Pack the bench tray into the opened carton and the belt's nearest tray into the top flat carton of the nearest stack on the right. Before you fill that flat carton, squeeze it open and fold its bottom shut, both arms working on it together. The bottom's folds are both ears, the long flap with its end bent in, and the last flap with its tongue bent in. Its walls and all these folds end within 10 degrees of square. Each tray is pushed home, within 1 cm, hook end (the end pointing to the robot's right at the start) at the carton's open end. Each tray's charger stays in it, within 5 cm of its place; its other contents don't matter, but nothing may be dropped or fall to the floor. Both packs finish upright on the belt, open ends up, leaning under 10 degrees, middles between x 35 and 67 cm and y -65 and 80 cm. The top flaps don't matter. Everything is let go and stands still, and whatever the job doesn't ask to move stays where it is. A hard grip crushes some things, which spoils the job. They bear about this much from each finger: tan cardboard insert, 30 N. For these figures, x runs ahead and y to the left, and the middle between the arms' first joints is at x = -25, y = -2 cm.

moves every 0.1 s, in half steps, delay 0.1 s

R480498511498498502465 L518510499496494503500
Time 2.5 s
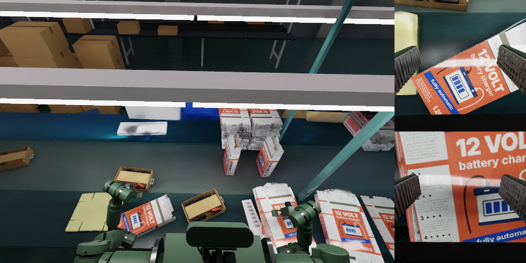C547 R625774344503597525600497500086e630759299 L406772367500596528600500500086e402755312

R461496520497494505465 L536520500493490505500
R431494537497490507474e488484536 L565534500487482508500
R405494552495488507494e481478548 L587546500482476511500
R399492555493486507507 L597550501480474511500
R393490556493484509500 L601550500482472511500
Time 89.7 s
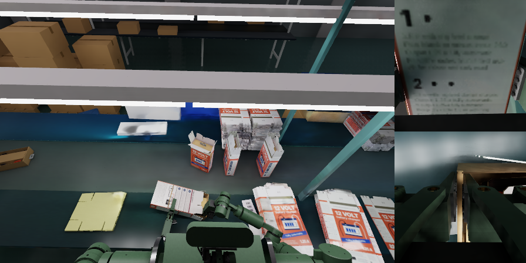C547 R517814354474597504404474514004e600750312 L465798374517501599477597503069e450748231

hold
R502498500500500500540
R502494500500500500540
R508476499500500500540
R512456498500500500539
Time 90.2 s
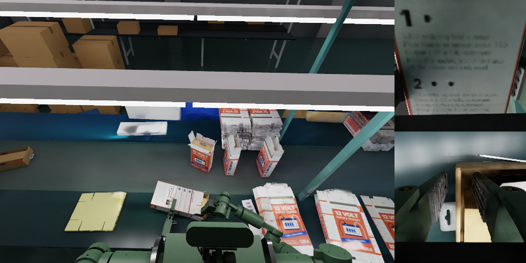C547 R518812354474597504404474513037e601750312 L465799374517501599476597503069e450748231

R519454507513484506526
R525456514528468512516
R527484520541452518505
R530510524550438522500
R538520520552436520500e632528428
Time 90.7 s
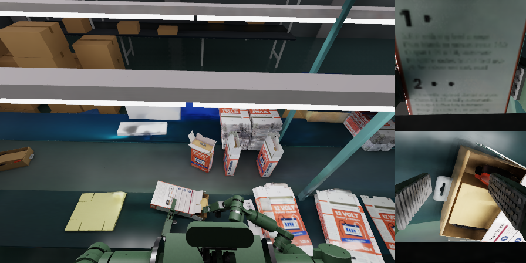C547 R522803358459589518410464475067e617753309 L465799374517501599476597503069e450748231

R536520523554436520500e626512427
R534522521552436522500
R538520522552436520500
R527526520548442519500
R510528511537454514500e534470521
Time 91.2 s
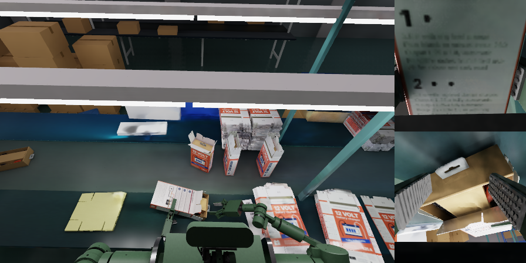C547 R528807364424561520462483409067e649751298 L465799374517501599476597503069e450748231

R508518515524472508500e508488513
R490520512520478509500
R473530506522474511500
R474530504511486504500
R476526504
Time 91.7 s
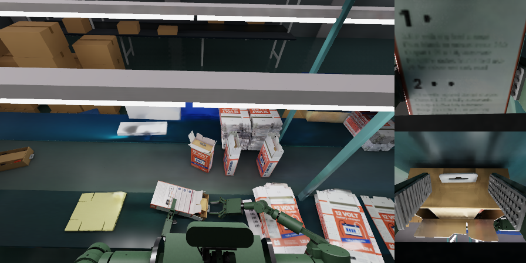C547 R525814367415552513485500401067e649749302 L465799374517501599476597503069e450748231

R488514500
R498502498
hold
hold
R500502498500500500478
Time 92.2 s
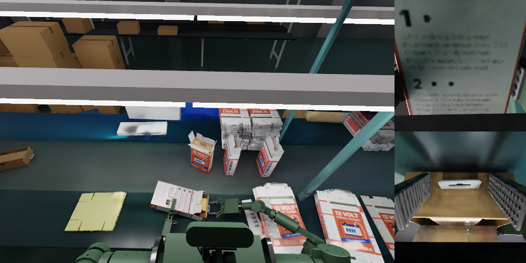C547 R523816367415552513485500401067e647750303 L465799374517501599476597503068e450748231

R500500498500500500478
R500500500500500500484
hold
hold
hold
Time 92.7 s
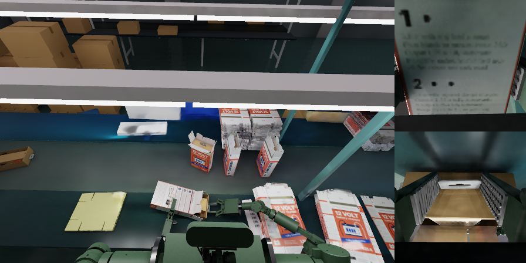C547 R523816367415552513485500401049e646750303 L465799374517501599476597503068e450748231

R480494503500500500506
R462490506
R452486506
R450486506
R460488504 L508496499
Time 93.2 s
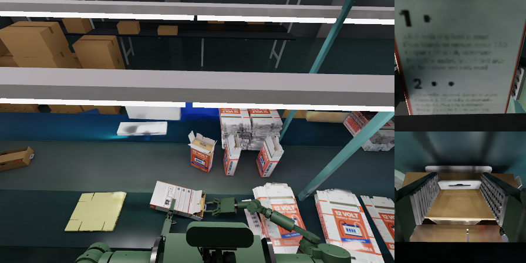C547 R515814369416552513485500401049e642750306 L464799374516502599476597502068e450748231

R470490503 L508496499
R474492504
R474492504 L512494500
R474492504 L512494500
R472490502 L504498501
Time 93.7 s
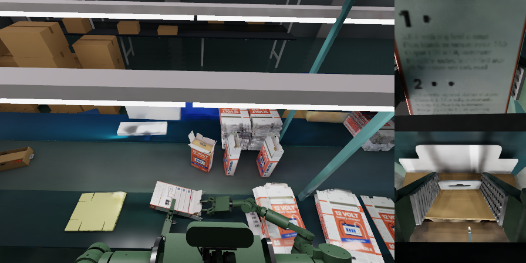C547 R508812370416552513485500401049e637750309 L464799374517501599476597503068e450748231

R472492502e476506502
R472492502e476506502
R474492502
R476492502
R486494500
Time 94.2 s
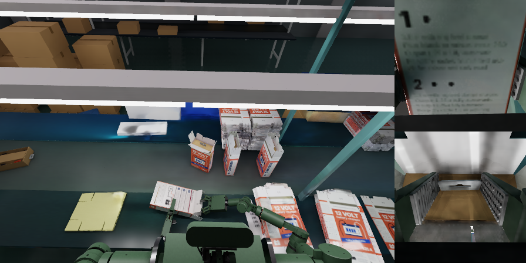C547 R501810371416552513485500401049e632751311 L465799374517501599476597503068e450748231

R496498499
hold
hold
R500498500500500502516
R504496499500500502516
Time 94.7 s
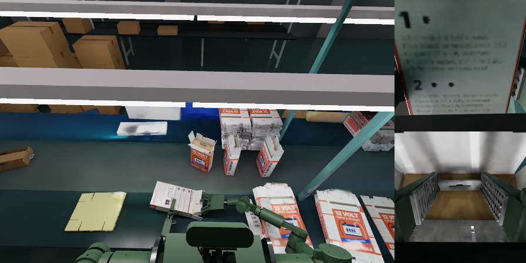C547 R500810371415552513485500401051e631751311 L465799374517501599477597503069e450748231

R516490497500498500513
R528486500500500500505 Le479508493
R557470501 L479492505493502493490e458510478
R581456499 L459484511488504486490
R585444503 L429474522478504479490
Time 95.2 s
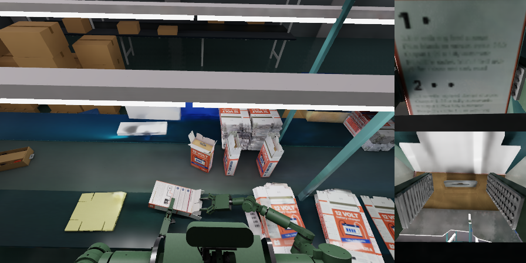C547 R512803370415551513485500401063e641749309 L460797376518506598482598498069e439750229

R579434502 L403466530469506471490
R567442503e548486482 L408458535469506469490
R555452503e536490482 L421462541467506471490
R536466500 L437462551465502471490
R524478500 L452464556465500473490
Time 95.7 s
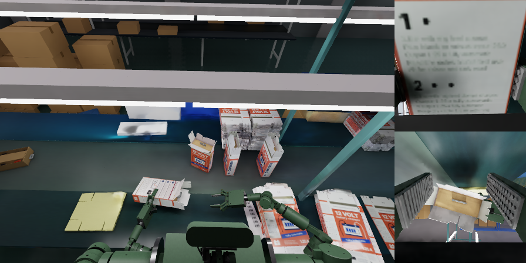C547 R528789370415551513485500401063e654745305 L434789387524532591511593464068e407757234

R512490502 L464464565465498471490
R504498501 L471468571461496474490
L476466581459494474490
L481464586457494472490
L484466592457490472490e442458694
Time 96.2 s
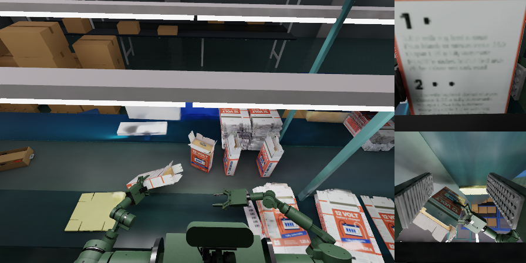C547 R530787370415551513485500401063e656744305 L422782407529559575540564434068e384760273

L487470595459486472490e466442680
L495478594461480472490
L499484593463474473490
L509490594468470475490
L515498593470466474490
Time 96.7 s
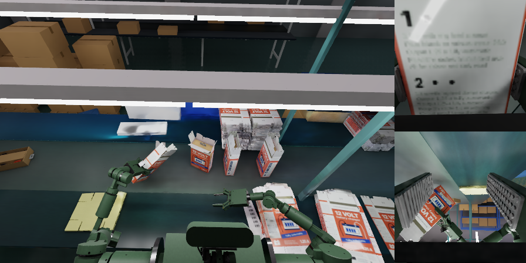C547 R530787370415551513485500401063e656744305 L418778432530574560569527433068e383747313

L521506592470460476490
L525504595472458478490
L511498579486460474490
L494488564501460469490
L484494529514470473490
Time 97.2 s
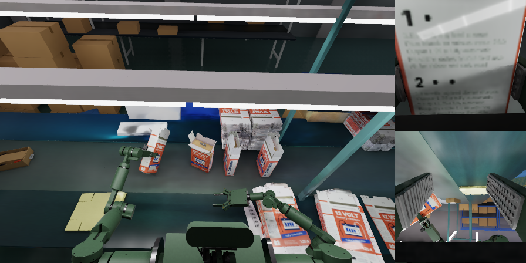C547 R530787370415551513485500401063e656744305 L419779458525578557594493467068e397732334

L479488505523478480490
L477502485524482484490
L485496480528486485490
L492502465533488491490
L500508449534490495490
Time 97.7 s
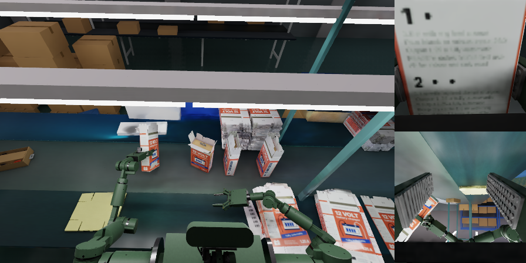C547 R530787370415551513485500401063e656744305 L411774459521552583597481487068e402751315

L512516435534494499490
L517516426539496506490
L523526426540502508490
L525532427538506508490
L525538429536506508490
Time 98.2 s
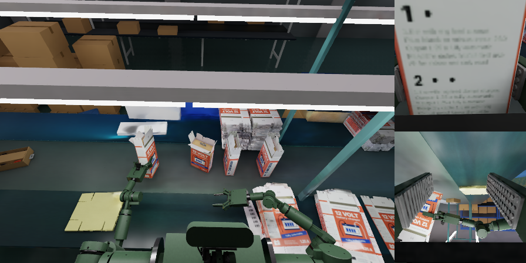C547 R530787370415551513485500401063e656744305 L412775442515515598599490486068e406765284

L524538435534506511490
L518532450526506510490
L517526465517506507490
L514518484507504503490
L507510495
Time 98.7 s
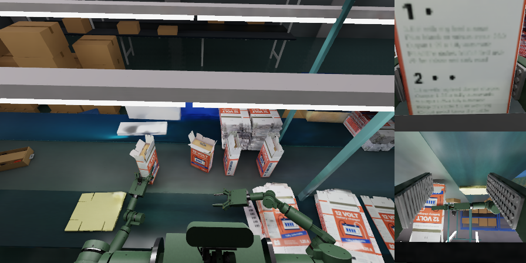C547 R530787370415551513485500401063e656744305 L415781430518493598598500482068e395766272

L504504499
L504506499
L506506499
L506506499
L504504499
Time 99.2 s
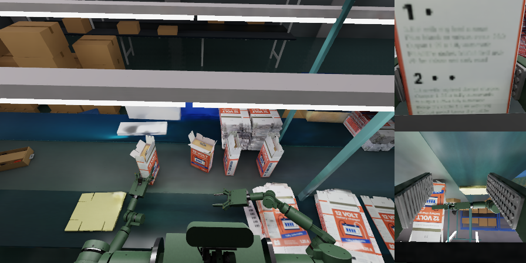C547 R530787370415551513485500401063e656744305 L415781430518494598598500482069e394765272

hold
hold
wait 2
L499514496504500499490
L498530490508500499490
L499528492506500499490
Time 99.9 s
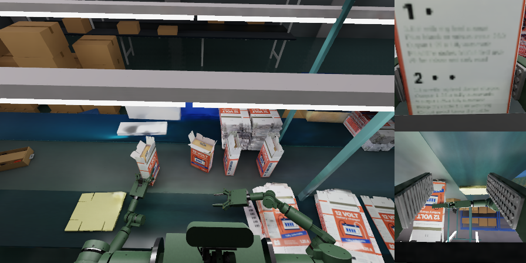C547 R530787370415551513485500401063e656744305 L415783429518491598598500482068e393765273

L500522498
L500512500
L500504500
hold
hold
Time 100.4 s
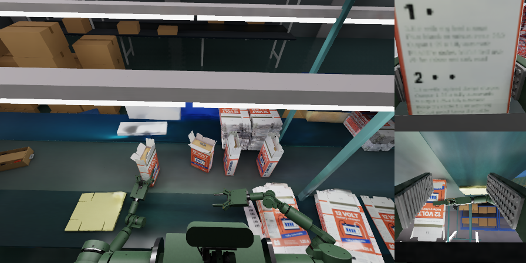C547 R530787370415551513485500401063e656744305 L415786429518489598598500482068e392765275

L500502500500500500518
L500502500500500500518
L502502500500500500515
L500500500500500500506
hold
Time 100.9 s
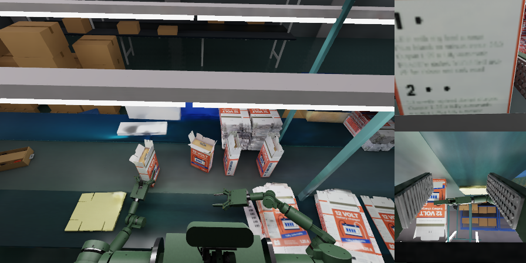C547 R530787370415551513485500401063e656744305 L415787429518489598598500482083e392765273

hold
hold
L497506480490500502500
L494510461478500503500
L489518445470500505500
L486526435466500505500
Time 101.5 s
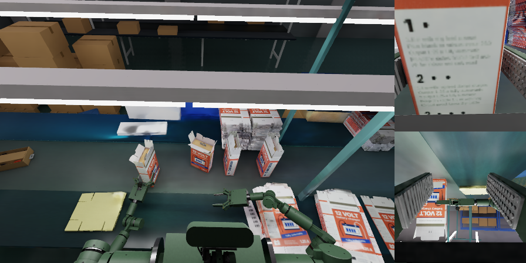C547 R530787370415551513485500401063e656744305 L414789422519505598598500481083e395765265

L487538443469500507500
L491550455471500507500
L492554461470498505500
L490554465472498504500
L494542475480500503500
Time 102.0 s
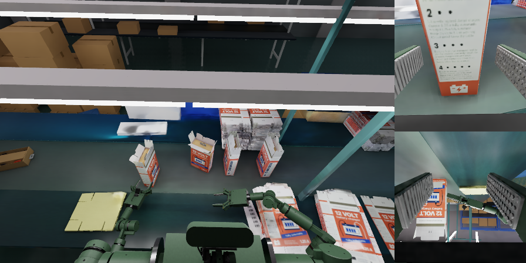C547 R530787370415551513485500401063e656744305 L412803409517535592598500481083e402765253

L497528480484500503500
L498514490492500501500
hold
hold
hold
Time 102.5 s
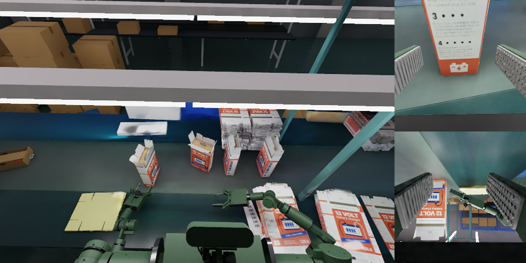C547 R530787370415551513485500401063e656744305 L411807406517541590598500481083e405765253

hold
L502506514
L505514530
L508516539
L509516543
L509516543
L509516545
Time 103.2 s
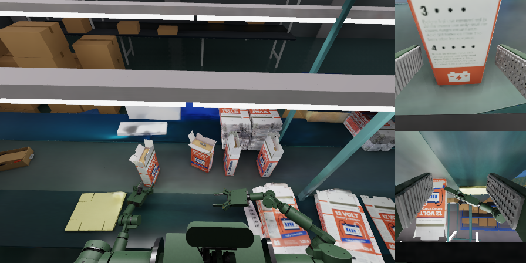C547 R530787370415551513485500401063e656744305 L413812416517541590598500481083e406767262

L508512537
L507508529
L503504516
hold
hold
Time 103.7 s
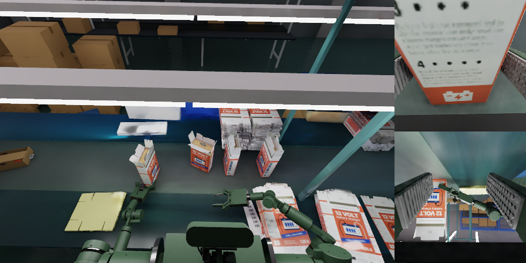C547 R530787370415551513485500401063e656744305 L414814422517541590598500481083e407767269

hold
L500500500500500500481
L500500500500500500481
L500500500500500500486
hold
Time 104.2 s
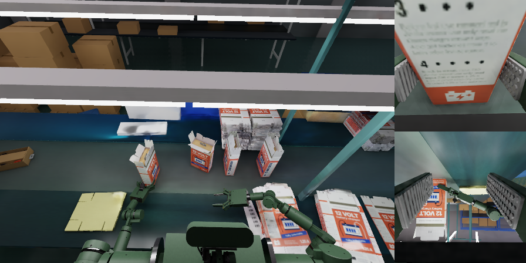C547 R530787370415551513485500401063e656744305 L414814422517540590598500481069e407767269

hold
hold
L500502500500500500506
hold
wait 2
L500500500500500500517
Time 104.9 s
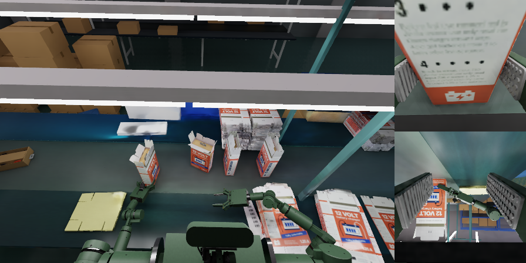C547 R530787370415551513485500401063e656744305 L414814423517540590598500481069e407767269

L500500500500500500517
L500500500500500500514
L500500500500500500505
hold
hold
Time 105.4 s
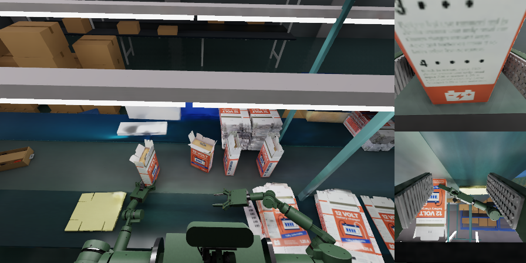C547 R530787370415551513485500401063e656744305 L414814422517540590598500481083e407767267

hold
L497492482
L494484464
L489478443
L487472429
L487474431
L488474435
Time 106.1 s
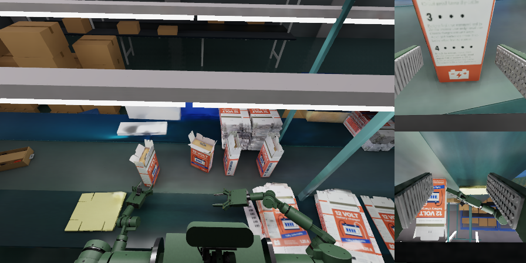C547 R530787370415551513485500401063e656744305 L412807408517540590598500481083e406766255

L490482451
L493490467
L497496484
L499500496
hold
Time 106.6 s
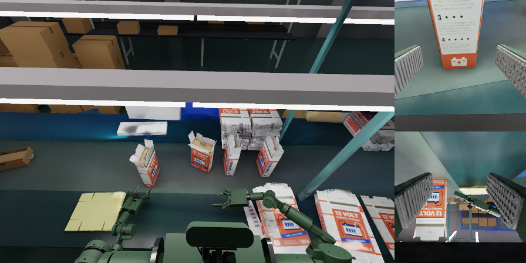C547 R530787370415551513485500401063e656744305 L410804400517540590598500481083e404764246

hold
hold
hold
hold
hold
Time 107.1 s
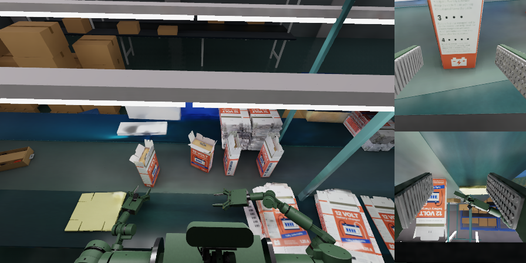C547 R530787370415551513485500401063e656744305 L410804400517540590598500481083e404764246

hold
hold
hold
hold
hold
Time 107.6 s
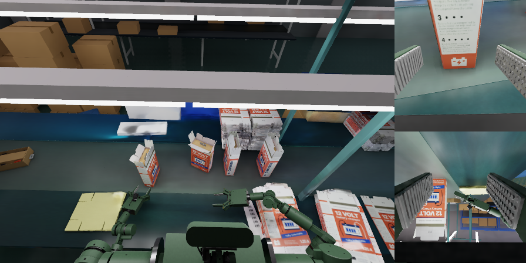C547 R530787370415551513485500401063e656744305 L410804400517540590598500481083e404764246

hold
hold
hold
hold
hold
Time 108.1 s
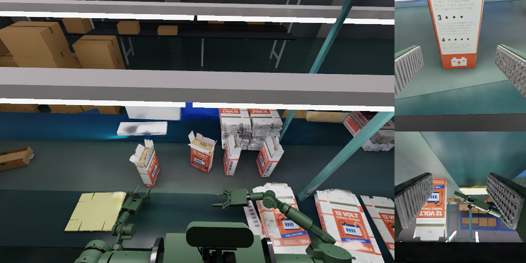C547 R530787370415551513485500401063e656744305 L410804400517540590598500481083e404764246

done
